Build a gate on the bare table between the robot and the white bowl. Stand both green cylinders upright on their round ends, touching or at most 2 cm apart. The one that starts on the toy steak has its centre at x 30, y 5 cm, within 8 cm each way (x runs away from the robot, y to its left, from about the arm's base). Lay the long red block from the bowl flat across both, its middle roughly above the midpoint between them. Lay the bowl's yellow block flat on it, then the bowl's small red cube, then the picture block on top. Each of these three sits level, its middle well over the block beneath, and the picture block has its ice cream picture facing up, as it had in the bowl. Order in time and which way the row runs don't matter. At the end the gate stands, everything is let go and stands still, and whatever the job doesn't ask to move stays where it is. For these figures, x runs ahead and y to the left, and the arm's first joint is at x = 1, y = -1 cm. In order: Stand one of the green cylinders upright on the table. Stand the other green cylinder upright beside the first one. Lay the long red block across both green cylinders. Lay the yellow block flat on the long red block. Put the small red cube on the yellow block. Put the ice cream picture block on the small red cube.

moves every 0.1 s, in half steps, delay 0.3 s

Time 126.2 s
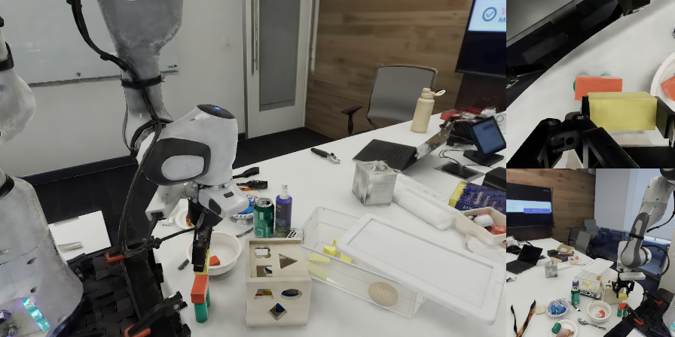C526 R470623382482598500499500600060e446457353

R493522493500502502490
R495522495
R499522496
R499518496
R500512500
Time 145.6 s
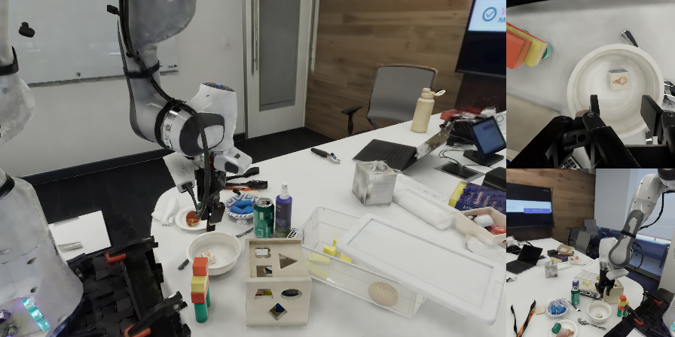C526 R470621413485599498453494588045e450460359

R498554512496494501500
R499550504
R499544504
R499538504
R499532506
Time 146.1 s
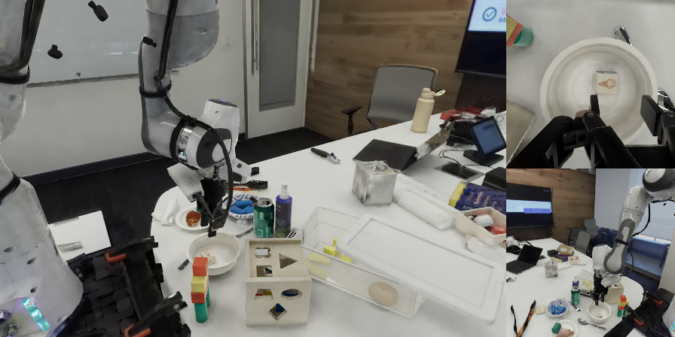C526 R469630418483598496445494584045e458468365

R499526506
R501524506
R501522504
R501522504
R501518504
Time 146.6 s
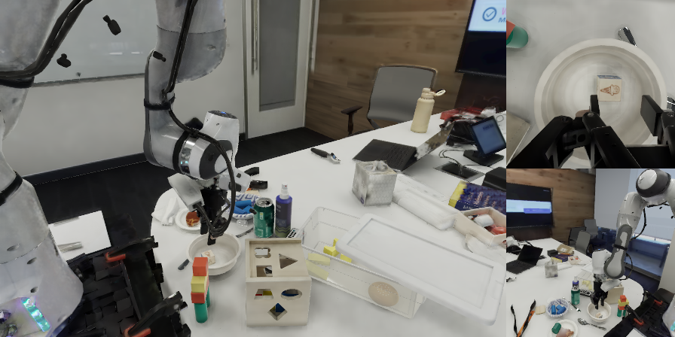C526 R468636418483598496445494584045e461473369

R501512504
R503506504
R503504504
R503502504
R503502504
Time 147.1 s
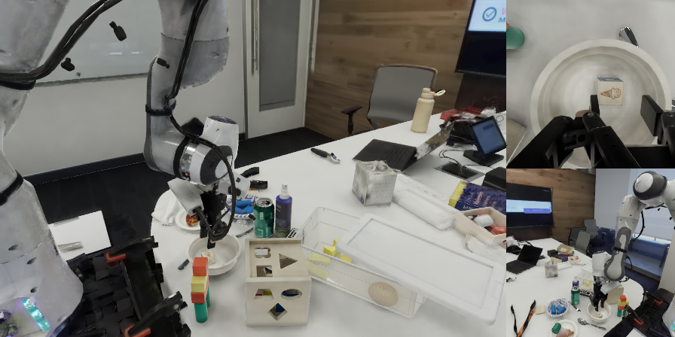C526 R468639418482598496445494584045e463475371

hold
hold
hold
hold
hold
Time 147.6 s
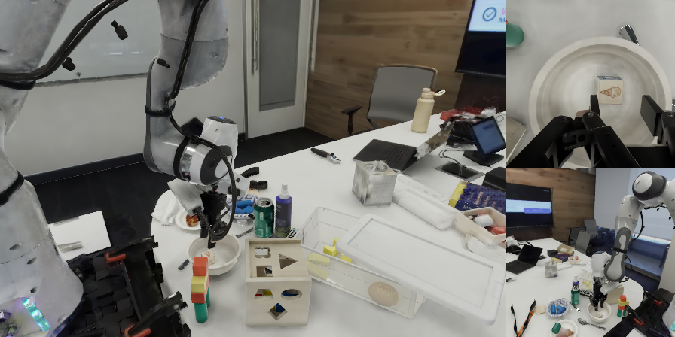C526 R468640419484599495445495583045e462475372

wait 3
R502520500495502507500
R502538500490504512500
R502546498487506516500
R498552500490506514500
R494548503494504511500
R490540504495502509500
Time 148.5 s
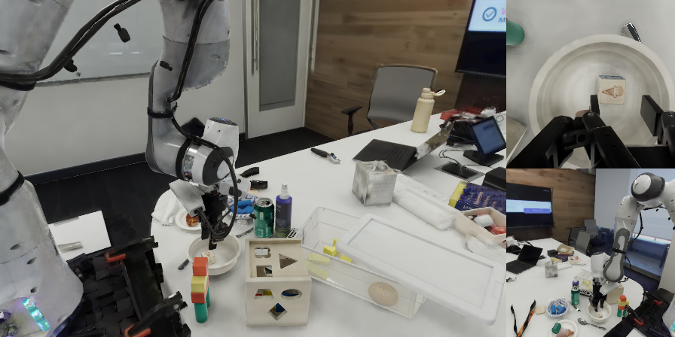C526 R469642418483598493445496584045e463477373

R492528499497502507500
R493522497
R493520495
R493520495
R493520497
